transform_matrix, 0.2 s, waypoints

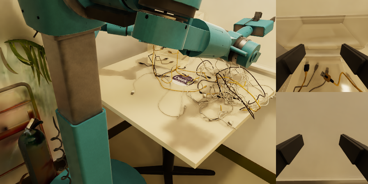R 897 -254 318, 99 -4 15, -6 -99 11, 71. L 739 175 168, 86 21 -46, 23 -97 -1, 71. Camera -332 -653 616, 59 61 -53, 72 -69 0
right matrix: -0.144 -0.058 0.988 0.897 0.116 -0.992 -0.041 -0.254 0.983 0.109 0.150 0.318; gripper: 0.071
left matrix: 0.449 0.234 0.862 0.739 0.096 -0.972 0.214 0.175 0.888 -0.013 -0.459 0.168; gripper: 0.071

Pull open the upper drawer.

right matrix: -0.145 -0.058 0.988 0.897 0.115 -0.992 -0.042 -0.254 0.983 0.108 0.150 0.319; gripper: 0.072
left matrix: 0.453 0.237 0.859 0.746 0.100 -0.971 0.215 0.177 0.886 -0.012 -0.464 0.161; gripper: 0.072
